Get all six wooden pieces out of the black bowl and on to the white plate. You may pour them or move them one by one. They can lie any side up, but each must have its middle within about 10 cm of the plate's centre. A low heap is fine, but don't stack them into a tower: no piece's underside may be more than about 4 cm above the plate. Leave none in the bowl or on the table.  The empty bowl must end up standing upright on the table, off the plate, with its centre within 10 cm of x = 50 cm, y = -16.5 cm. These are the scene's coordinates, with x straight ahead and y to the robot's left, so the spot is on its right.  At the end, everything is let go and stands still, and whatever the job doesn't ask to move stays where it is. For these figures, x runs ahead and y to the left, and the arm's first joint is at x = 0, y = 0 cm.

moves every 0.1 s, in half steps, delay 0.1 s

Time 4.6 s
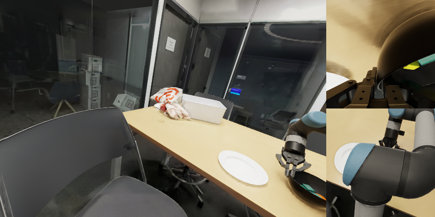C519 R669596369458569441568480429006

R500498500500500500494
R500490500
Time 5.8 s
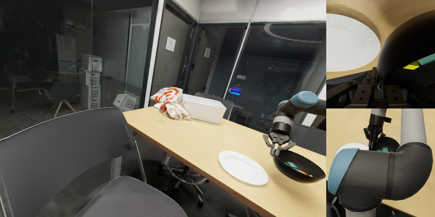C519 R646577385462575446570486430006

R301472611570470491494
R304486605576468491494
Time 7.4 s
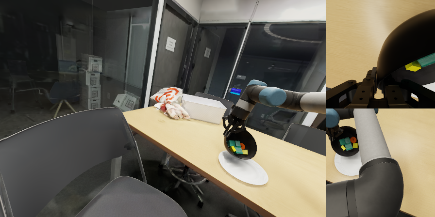C519 R602576408477597495586518453006

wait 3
R501502496507500501494
R501504490516500501494
R502508477531500501494
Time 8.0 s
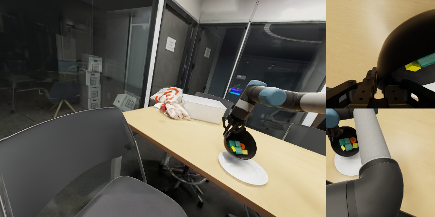C519 R602576408477597496587518453006

R503512467545502501494
R504512457557502503494
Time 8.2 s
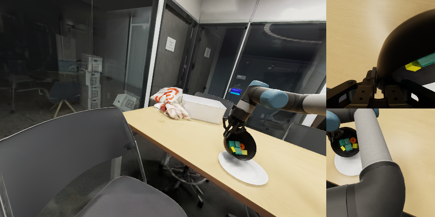C519 R602577406477597503587522455006

R506512449565502503494
R506506446565500503494
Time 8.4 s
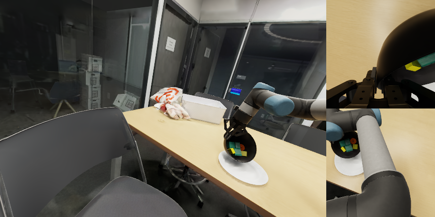C519 R602578404476596515586528458006

R506500443565500503494
R506496446561500501494
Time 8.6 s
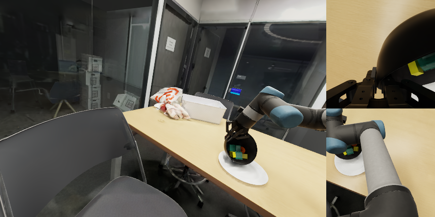C519 R602578400476593528586534462006

R506494449555500502494
R505492453552502502494
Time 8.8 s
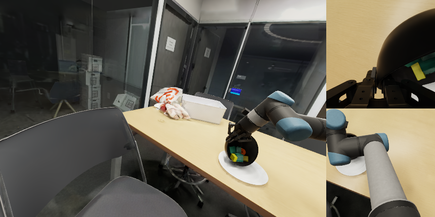C519 R602578397475588540586539467006

R505492456550502502494
R505490459547502502494
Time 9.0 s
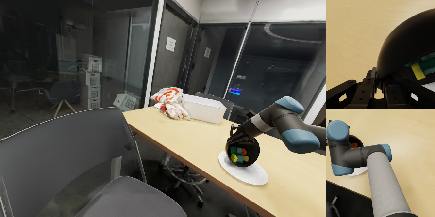C519 R602577394475584549586542471006

R504490460547500502494
R504490463545500501494
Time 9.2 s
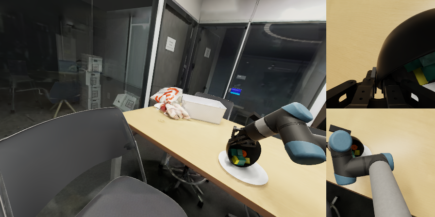C519 R602577392475578557586545475006

R504492463545500501494
R504494466547500502494
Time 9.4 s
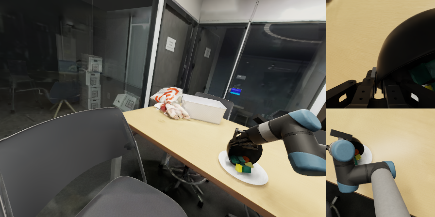C519 R603576390475573564586548480006

R504496466547500502494
R504498469547502502494
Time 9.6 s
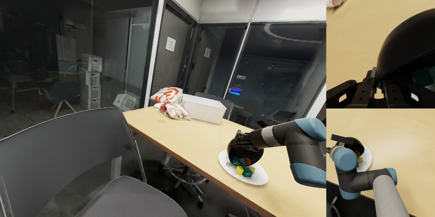C519 R603576388474566571585550485006

R504502469547502502494
R503506473547502502494
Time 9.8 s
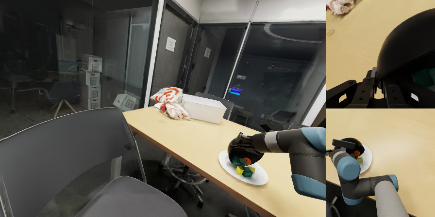C519 R603575386474558577585551490006

R503510476547500502494
R503512479547500502494
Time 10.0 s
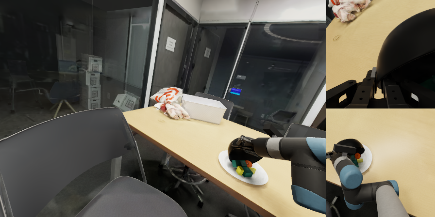C519 R603576384474550583585552495006

R503514479545500501494
R505514480544500502494
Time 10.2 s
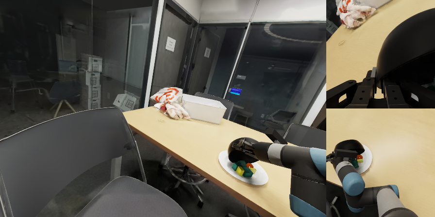C519 R603576383474541587585553500006

R505512480541502502494
R503500481537502501494
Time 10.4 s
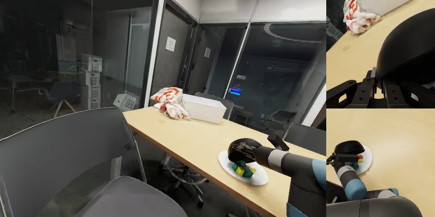C519 R603577382474533591585553505006

R503490481533502503494
R504472484526500502494
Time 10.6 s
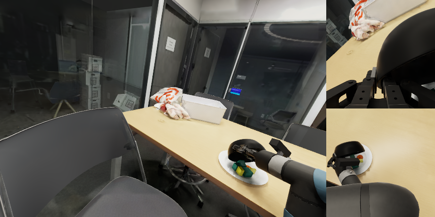C519 R603576381474526593585552509006

R504460484523500502494
R504454487517500502494
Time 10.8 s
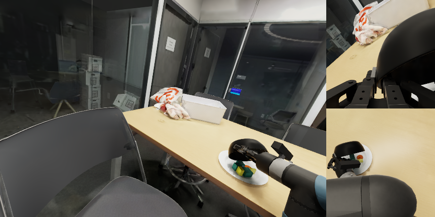C519 R603574380474520594585552512006

R502452489513500501494
R504464493510500501494
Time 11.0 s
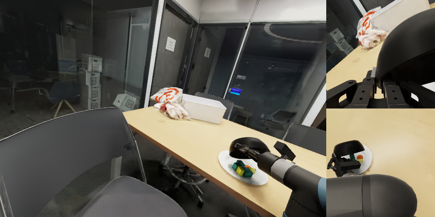C519 R603571379474517595584552514006

R504476496
R504486498
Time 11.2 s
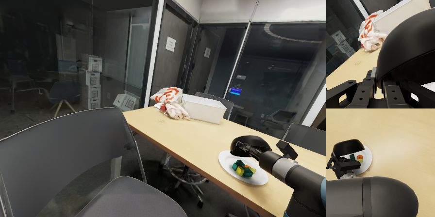C519 R603569378474515595584551515006

R503494500
hold
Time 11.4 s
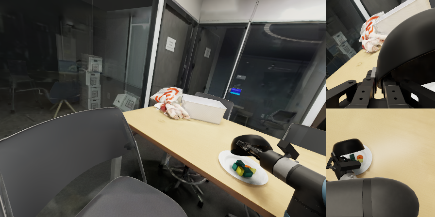C519 R603568378474514595584551516006

hold
hold
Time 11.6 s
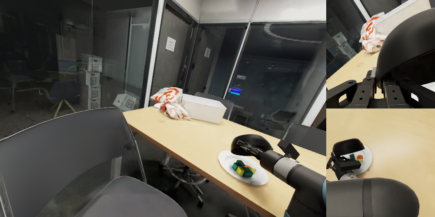C519 R603568378474514595584551516006

R504496501494502500494
R506492503489502501494
R519478506470502503494
R530466509452504505494
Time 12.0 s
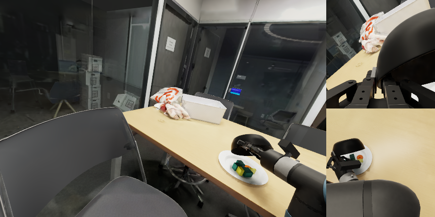C519 R604567379474517595584552514006

R549456512437506507494
R544460508442504507494
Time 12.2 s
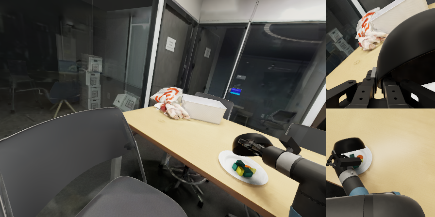C519 R606565380475527593584554507006

R554456506434504507494
R545464501446504505494
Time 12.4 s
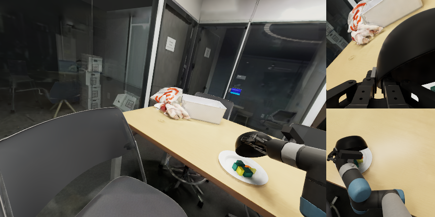C519 R609563380475538589583556499006

R561462501434504507494
R575462501422506508494
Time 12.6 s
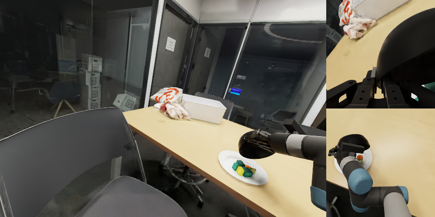C519 R612561381475548584582557491006

R592466503410506510494
R605470501400506512494
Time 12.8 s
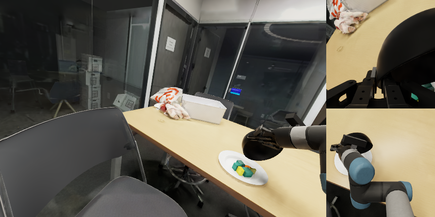C519 R616559382475560576581556482006

R617478499392508512494
R626488496385508514494
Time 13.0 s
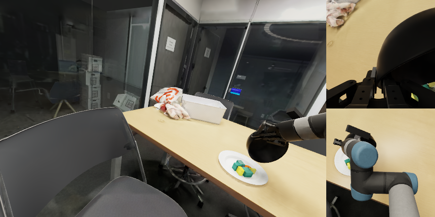C519 R622558382475572565579554471006

R633500491379508514494
R638514488376508514494
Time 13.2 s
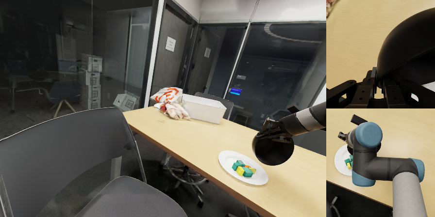C519 R627557383474580554578550462006

R639532484373508514494
R638546479373508514494
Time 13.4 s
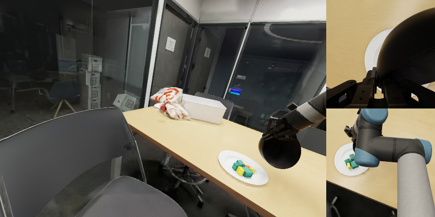C519 R636558383472592529575540447006

R631566478375508516494
R622582476380506515494
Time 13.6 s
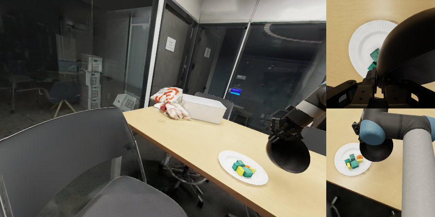C519 R644562382469595505573527437006

R608600477385506514494
R597616477387506514494
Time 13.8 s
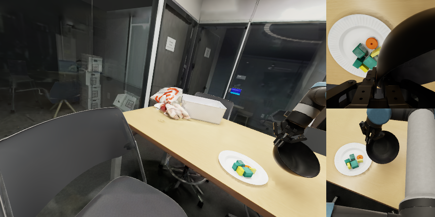C519 R652567381466592482571513431006

R580624478400506512494
R564628480411504511494
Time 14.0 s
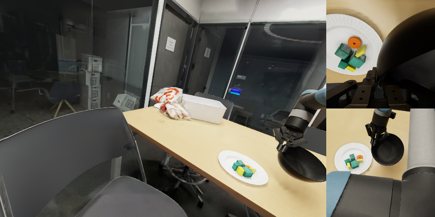C519 R657574379463585462570499428006

R547620484435502509494
R533610487455502505494
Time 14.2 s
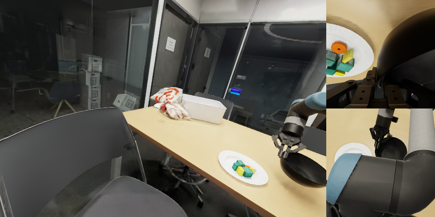C519 R661581378461576449569488429006

R522592490473500503494
R514574494485500502494
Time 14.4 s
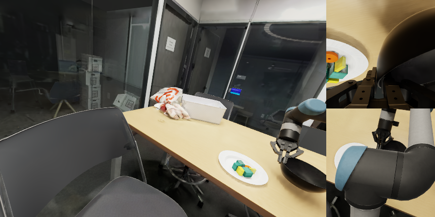C519 R662587378460571443569483429006

R510554495492498500494
R506538497
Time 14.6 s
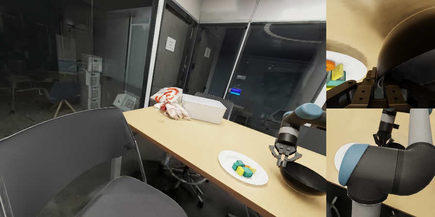C519 R663591378459570441569481430006

R504526496
R501518496
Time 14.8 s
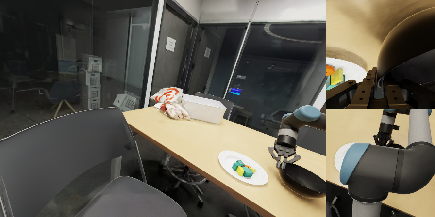C519 R663593378459570441569481430006

R501512496
R501508496
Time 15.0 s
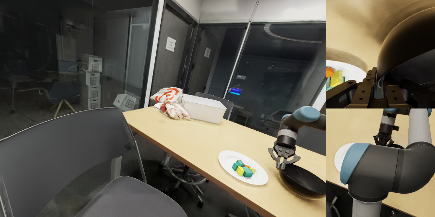C519 R664594378459570441569481430006

R500506497
R500506497
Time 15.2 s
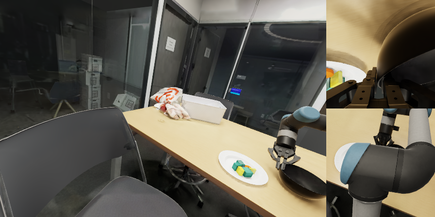C519 R664594378460570441569481430006

R500504497
hold
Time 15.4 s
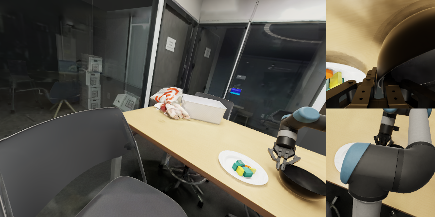C519 R664594377460569440569480430006

hold
hold
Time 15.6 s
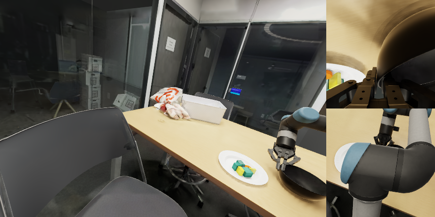C519 R664595377460569440569480431006

hold
R499498501500500500532
R499496501500500500532
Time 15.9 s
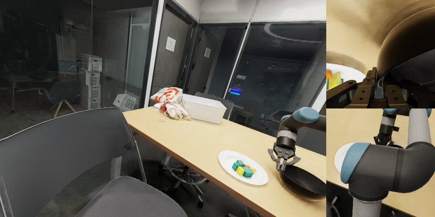C519 R664595377460569440569480431006

R500488506500500500532
R500480508500502500532
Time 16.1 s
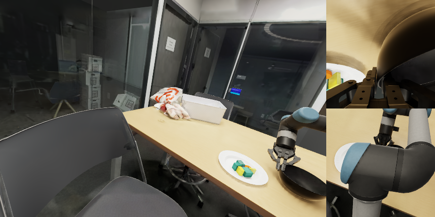C519 R664594377460569440569480431019

R504448517500502500540
R507418525501502501540
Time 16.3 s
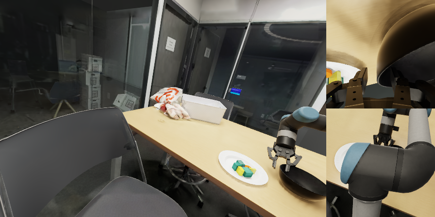C519 R664593377460569440569480431038

R507378531504506504540
R507344534509512505540
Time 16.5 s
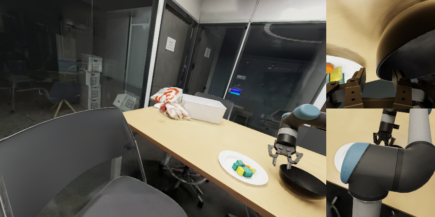C519 R664588379460569440569480431053

R504332528513518509532
R504328522518524513518
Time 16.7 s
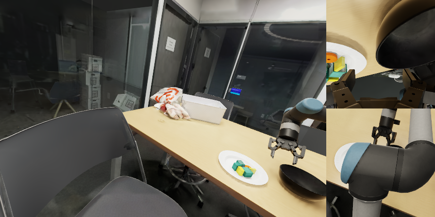C519 R664581380458569441568481429073

R502356515516522512507
R502386510515520511506
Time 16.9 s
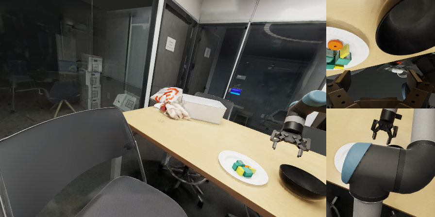C519 R664569382453570446565486425085

R502424507512514508500
R502452504507510504500
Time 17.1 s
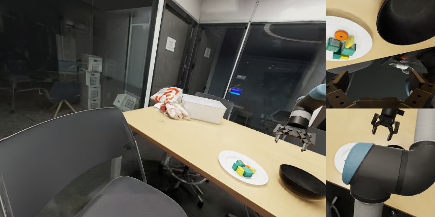C519 R664563383449570449562489423085

R503470503506506503500
R503482503
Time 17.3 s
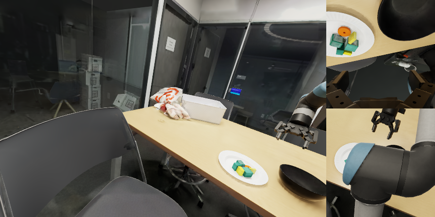C519 R664561383448570451561491422085

R501486501
R501490501
